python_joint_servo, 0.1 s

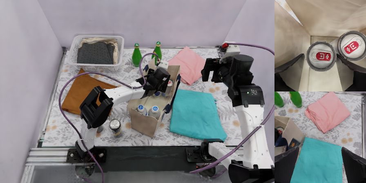R joints 1 57 74 -44 -5 -2, 294 -288 343, 90 9 -44, 10 -99 0, 79. L joints -52 115 86 -13 -24 -19, 373 -74 126, 75 -29 -60, -36 -93 -1, 62. Camera -193 39 971, 52 0 -86, 0 -100 -1
right.servo_j([0.015, 0.993, 1.294, -0.760, -0.086, -0.031])
right.gripper.move(0.079)
left.servo_j([-0.911, 1.999, 1.498, -0.220, -0.422, -0.329])
left.gripper.move(0.062)

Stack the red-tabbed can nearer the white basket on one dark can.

right.gripper.move(0.080)
left.servo_j([-0.910, 1.996, 1.498, -0.207, -0.426, -0.326])
